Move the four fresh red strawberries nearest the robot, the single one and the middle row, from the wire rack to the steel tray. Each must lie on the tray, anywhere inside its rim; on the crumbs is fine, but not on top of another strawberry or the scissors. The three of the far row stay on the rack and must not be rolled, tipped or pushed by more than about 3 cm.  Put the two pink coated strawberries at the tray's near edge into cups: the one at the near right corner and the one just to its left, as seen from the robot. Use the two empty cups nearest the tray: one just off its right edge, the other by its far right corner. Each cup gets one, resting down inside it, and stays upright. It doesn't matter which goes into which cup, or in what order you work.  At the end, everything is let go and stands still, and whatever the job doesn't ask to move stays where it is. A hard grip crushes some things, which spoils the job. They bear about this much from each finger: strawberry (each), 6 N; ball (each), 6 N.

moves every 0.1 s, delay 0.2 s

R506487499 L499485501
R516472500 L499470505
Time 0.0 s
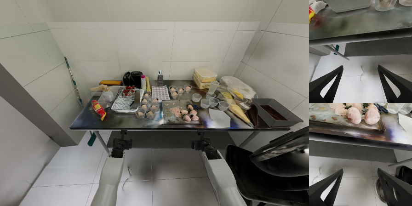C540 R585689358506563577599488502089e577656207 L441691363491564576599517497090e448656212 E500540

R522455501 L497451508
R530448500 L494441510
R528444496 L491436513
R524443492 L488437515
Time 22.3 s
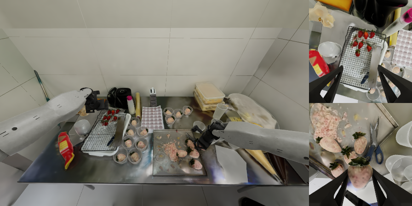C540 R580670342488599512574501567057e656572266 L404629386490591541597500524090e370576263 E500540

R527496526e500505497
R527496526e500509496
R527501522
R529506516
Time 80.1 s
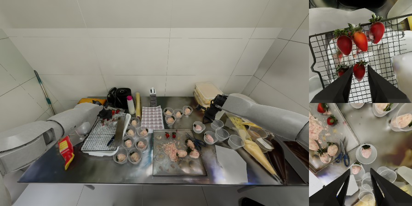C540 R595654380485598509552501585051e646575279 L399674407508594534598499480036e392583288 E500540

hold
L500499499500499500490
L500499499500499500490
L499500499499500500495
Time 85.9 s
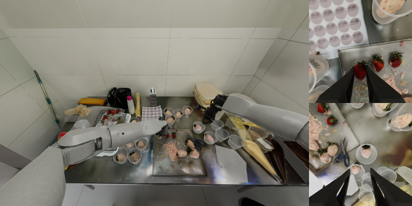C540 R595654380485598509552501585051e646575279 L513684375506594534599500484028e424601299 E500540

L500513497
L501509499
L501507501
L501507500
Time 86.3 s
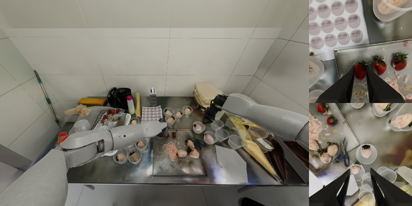C540 R595654380485598509552501585051e646575279 L513688374506594534599500484028e425603297 E500540

L501506500
L500504500
L501502500
hold
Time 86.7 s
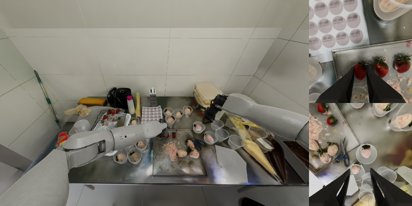C540 R595654380485598509552501585051e646575279 L513690375506594534599500484028e426604297 E500540

hold
hold
hold
L500499500500499500516
L500499500500499500516
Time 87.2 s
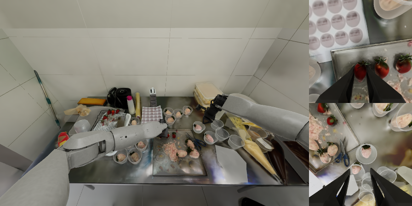C540 R595654380485598509552501585051e646575279 L513691375506594534599500484028e427604297 E500540

L500499500500500500510
hold
hold
hold
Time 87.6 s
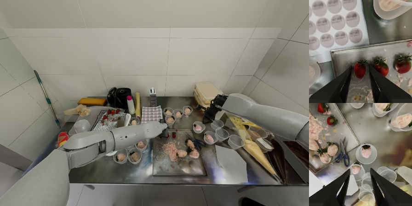C540 R595654380485598509552501585051e646575279 L513691375506594534599500484043e426604297 E500540

L493486502
L486473503
L477459505
L469447512
L468449514
L470459511
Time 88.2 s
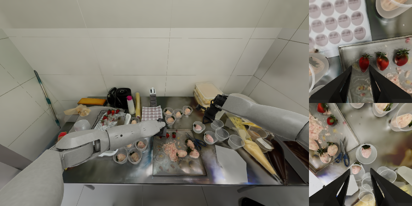C540 R595654380485598509552501585051e646575279 L510686373506595532599499484043e422602297 E500540

L471471507
L470477505
L468483504
L464484506
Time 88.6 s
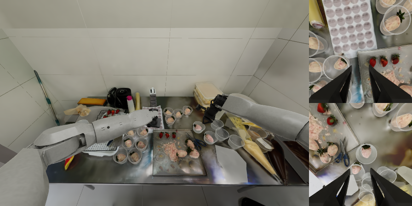C540 R595654380485598509552501585051e646575279 L498667380506594535599499485043e411592297 E500540

L463487507e477480493
L463488508e478480493
L463488510
L462493507
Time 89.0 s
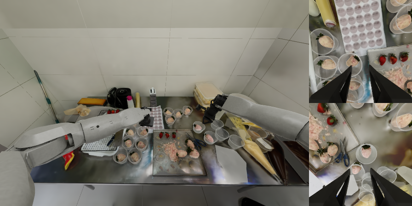C540 R595654380485598509552501585051e646575279 L485664380506594533599500484043e402588293 E500540

L462494507
L461495506
L462495506
L461496507
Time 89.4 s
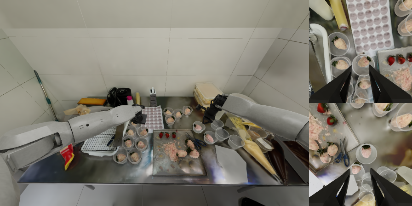C540 R595654380485598509552501585051e646575279 L472661383506594534599499484043e395584290 E500540

L460495508500500501500
L461494508
L461495507
L461495507
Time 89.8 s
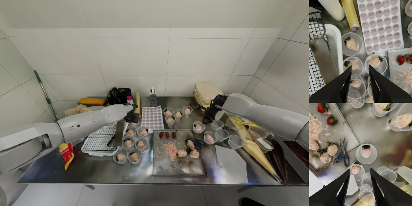C540 R595654380485598509552501585051e646575279 L459661386506594533599499483043e390581286 E500540

L460495506
L460495506
L461495507500500500500
L461495507
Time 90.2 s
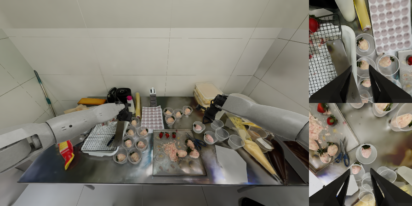C540 R595654380485598509552501585051e646575279 L445660389506594533599499483043e385579283 E500540

L461495507
L461495506
L461494506
L461494506
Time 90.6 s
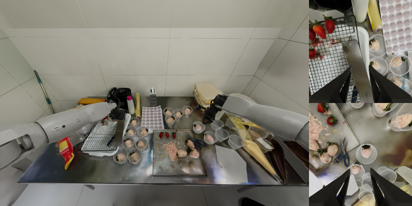C540 R595654380485598509552501585051e646575279 L433659391507594533598499482043e382577280 E500540

L461494507
L461495507501500501500
L462494507
L462494506
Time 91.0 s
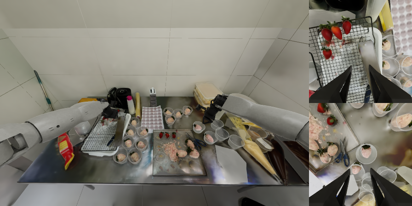C540 R595654380485598509552501585051e646575279 L417658394507594534598499482043e380574278 E500540

L462494507
L463494507
L476495504
L480497504
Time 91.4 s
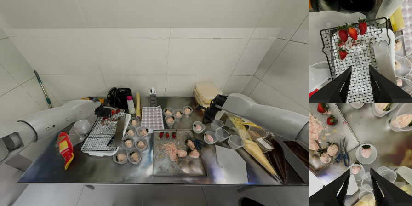C540 R595654380485598509552501585051e646575279 L403657397507594534598499482043e378573277 E500540

L481499505
L479500506500501500500e503504502
L485498505e503505501
L493502504
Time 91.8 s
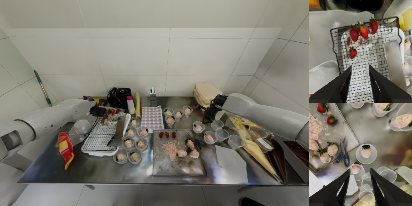C540 R595654380485598509552501585051e646575279 L394657398506594533598500482043e378572278 E500540

L498510501
L499512501
L499509503
L497505504
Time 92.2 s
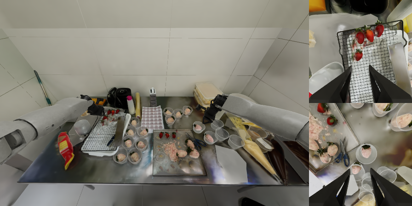C540 R595654380485598509552501585051e646575279 L390657401507594534598500482043e380573279 E500540

L497505503
L498506502
L499505501
L500502501
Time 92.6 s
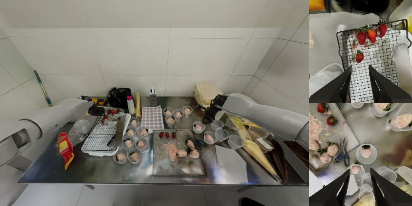C540 R595654380485598509552501585051e646575279 L389660402507594534598500482043e381574280 E500540

hold
hold
hold
L500510503500501500500
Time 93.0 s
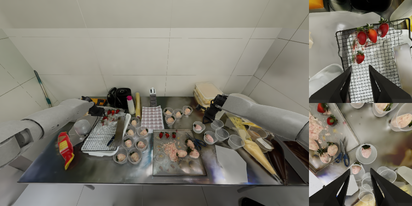C540 R595654380485598509552501585051e646575279 L389661402507594534598500482043e383575281 E500540

L500519505500503500500
L501522504499503501500
L505514501
L504509503e508512503
L501509504e509513503
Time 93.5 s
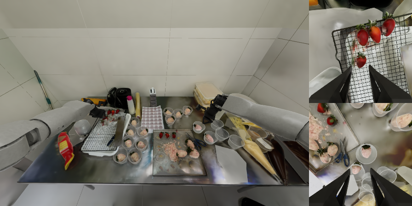C540 R595654380485598509552501585051e646575279 L388668403507594533598500479043e386578284 E500540

L499512502
L500514498
L503511500
L503507503
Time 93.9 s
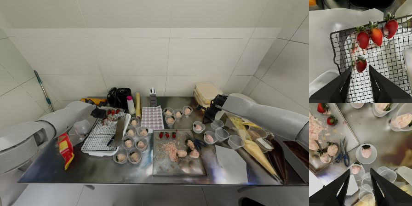C540 R595654380485598509552501585051e646575279 L388670405507594534598500479043e389581285 E500540

L501506503
L501505503
L501504500
L501502499
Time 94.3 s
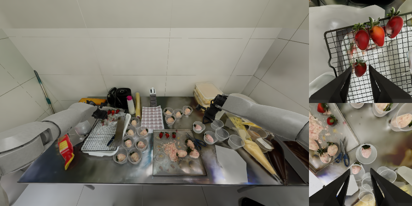C540 R595654380485598509552501585051e646575279 L389673406507594534598500479043e391583287 E500540

hold
L500499500
hold
L501499500500500500490
L500499500500500500490
L500499500500500500495
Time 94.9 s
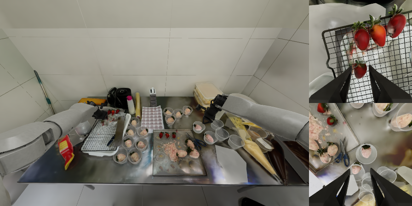C540 R595654380485598509552501585051e646575279 L389674406507594533598500479041e392583287 E500540

hold
hold
hold
hold
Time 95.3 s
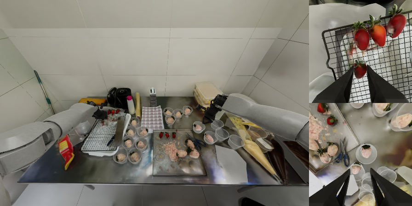C540 R595654380485598509552501585051e646575279 L389674406507594533598500479033e392583287 E500540

hold
hold
hold
L500499500500500500495
L500499500500500500495
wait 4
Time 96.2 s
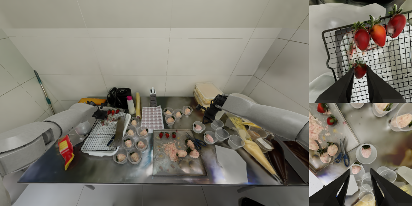C540 R595654380485598509552501585051e646575279 L389674406507594534598500479029e392583287 E500540

L499490500
L500481500
L500474500
L496471501
L495478503
L498489503
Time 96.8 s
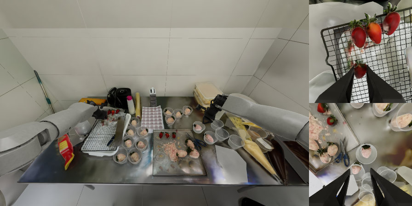C540 R595654380485598509552501585051e646575279 L390671404507594532598500478029e389582286 E500540

L499497500
L501498500
hold
hold
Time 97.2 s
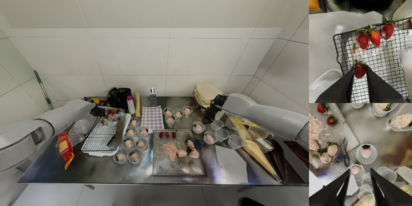C540 R595654380485598509552501585051e646575279 L388666406507594534598500479029e388579285 E500540

hold
L512499495
L525499491
L537500487
L534501485
L532501484
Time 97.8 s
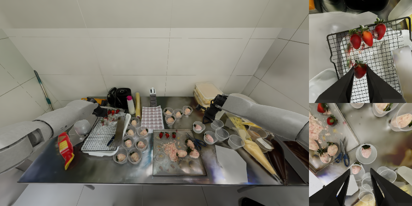C540 R595654380485598509552501585051e646575279 L396666404507594534598501479029e386580283 E500540

L531501485500499499500
L532500485
L533501485e495494497
L533501485e496492499
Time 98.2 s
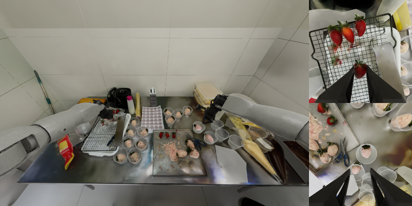C540 R595654380485598509552501585051e646575279 L409666399507594534598500480029e383581280 E500540

L532498488
L533489494
L535493491
L534498487500499500500
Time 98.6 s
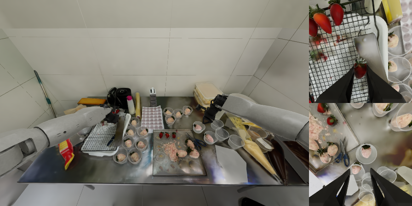C540 R595654380485598509552501585051e646575279 L421668392506595532598500480029e382581278 E500540

L534501486e502498503
L535502486e503497505
L535499488
L538495491
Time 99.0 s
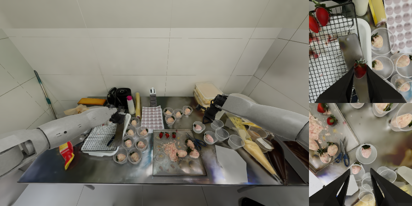C540 R595654380485598509552501585051e646575279 L433668387506594532598500482029e382582278 E500540

L538493492
L537498488
L537499488
L536500487500500499500
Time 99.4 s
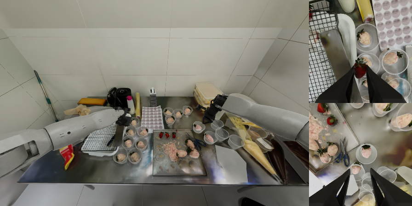C540 R595654380485598509552501585051e646575279 L446667382505594533598501481029e384582280 E500540

L537499487
L537498488
L537498489500500499500
L537499488
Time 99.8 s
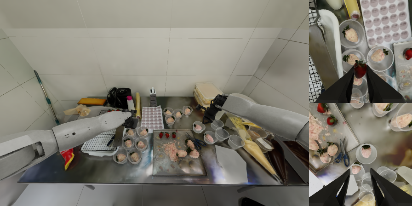C540 R595654380485598509552501585051e646575279 L459667377506594533598501482029e387585282 E500540

L538499488500500499500
L538498487e513502511
L538498487501500499500e514502512
L537497488
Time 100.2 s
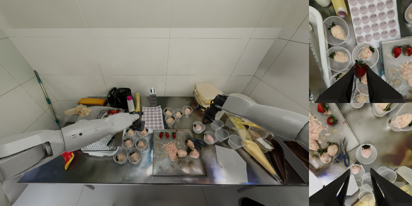C540 R595654380485598509552501585051e646575279 L473667372506594533599500483029e391587285 E500540

L536497489
L537498488500500500500
L538498488
L539501488500500499500
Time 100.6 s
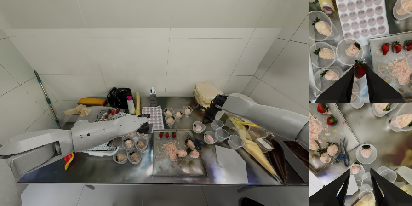C540 R595654380485598509552501585051e646575279 L486668366505594533599500483029e397589288 E500540

L538504487
L534511487
L531516488
L525518496
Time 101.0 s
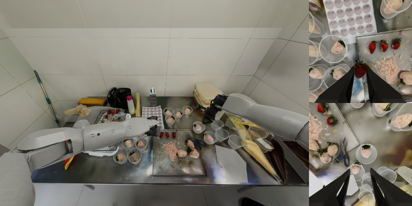C540 R595654380485598509552501585051e646575279 L499670361506594533599500484029e404592293 E500540

L518524498
L509518500
L504519498e508519492
L501520499e506521490
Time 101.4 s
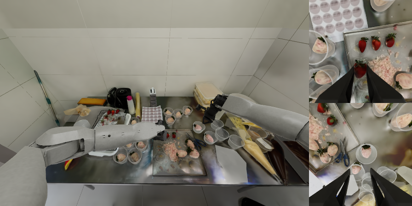C540 R595654380485598509552501585051e646575279 L509676359507594534598499483029e411594296 E500540

L501523497
L501519496
L503512499
L502509501
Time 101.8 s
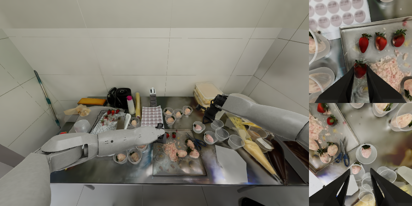C540 R595654380485598509552501585051e646575279 L508684358506594533599500484029e413601293 E500540

L500507502
L500506502e503508496
L501506502e503509495
L501508500
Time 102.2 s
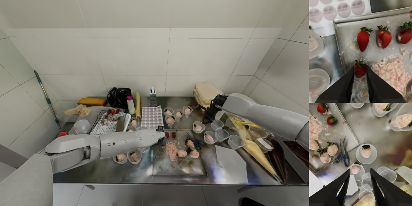C540 R595654380485598509552501585051e646575279 L509689357506594533599500483029e414603293 E500540

L501509498
L501505499
hold
hold
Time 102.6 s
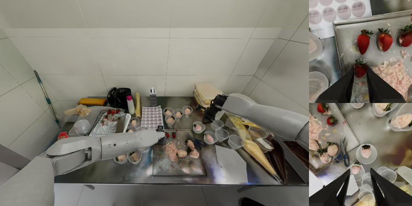C540 R595654380485598509552501585051e646575279 L509690358506594534599499484029e415605292 E500540

L501499501
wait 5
L500499500500499500507
L499499500500499500507
L500499500500500500505
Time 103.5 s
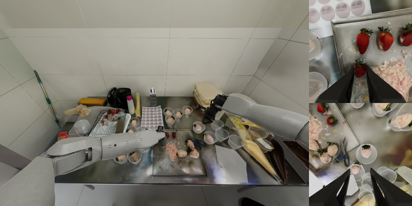C540 R595654380485598509552501585051e646575279 L509691358506594534599499484030e415605292 E500540

hold
hold
hold
L499485500
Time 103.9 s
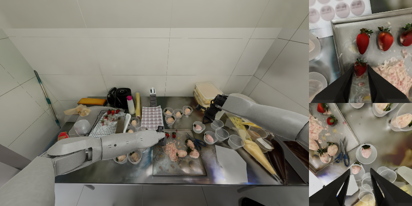C540 R595654380485598509552501585051e646575279 L509691358506594534599499484035e415605292 E500540

L500471500
L499455499
L496444503
L486439504
L480435502e474427519
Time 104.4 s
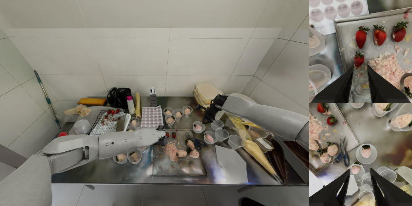C540 R595654380485598509552501585051e646575279 L510683355506595531599499483035e413600293 E500540

L473441496e470433510
L471445494e469439503
L470449494e470447498
L472453496e472455494
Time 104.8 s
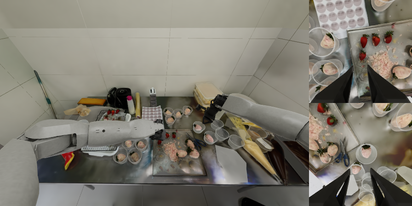C540 R595654380485598509552501585051e646575279 L505667354507594532599499483035e406583298 E500540

L482469500
L493487502
hold
L501503496
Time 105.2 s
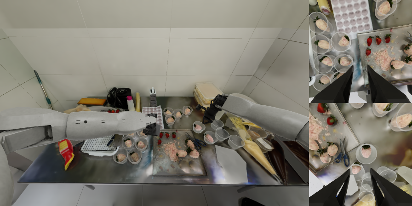C540 R595654380485598509552501585051e646575279 L497653354506594534599499484035e397569297 E500540

hold
L500497501
L500498501
L500498501
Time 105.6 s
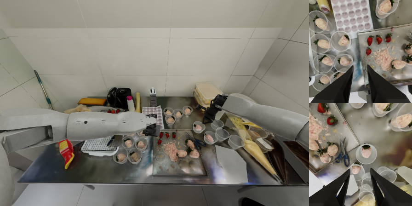C540 R595654380485598509552501585051e646575279 L497653353506594534599499484035e398569297 E500540

hold
hold
hold
hold
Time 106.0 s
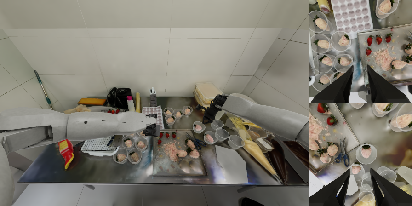C540 R595654380485598509552501585051e646575279 L497653353506594534599499484035e398569297 E500540

hold
hold
hold
hold
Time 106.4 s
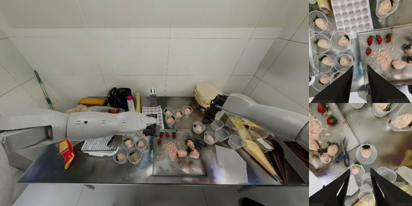C540 R595654380485598509552501585051e646575279 L497653353506594534599499484035e398569297 E500540

hold
hold
hold
hold
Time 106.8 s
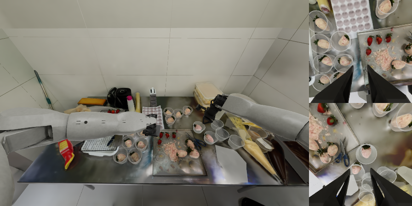C540 R595654380485598509552501585051e646575279 L497653353506594534599499484035e398569297 E500540

done
